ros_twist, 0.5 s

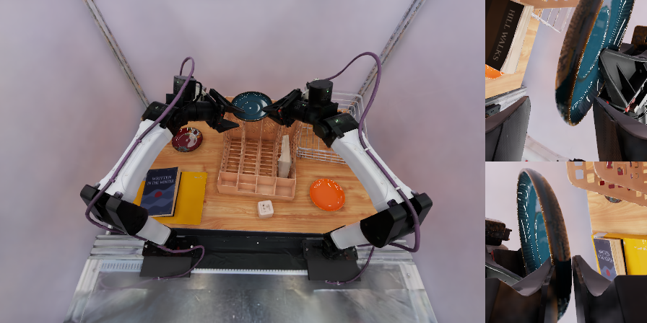R 383 -55 366, 69 63 -36, -13 -37 -92, 12. L 348 46 367, 49 -73 -48, 32 -36 88, 46. Camera -108 12 855, 51 2 -86, 2 -100 -1

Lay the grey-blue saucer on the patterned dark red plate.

right_twist: {linear: {x: 0.000, y: 0.000, z: -0.001}, angular: {x: 0.00, y: 0.00, z: 0.00}}
right_gripper: {position: 0.000}
left_twist: {linear: {x: 0.001, y: 0.001, z: -0.001}, angular: {x: 0.01, y: -0.01, z: 0.00}}
left_gripper: {position: 0.001}
